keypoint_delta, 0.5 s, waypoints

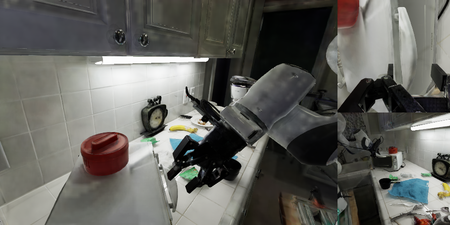R 38 282 307, -66 74 -10, 74 67 10, 55. Camera 489, 1 34 94, 100 -4 0

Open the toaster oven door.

R499530494502501493501500499
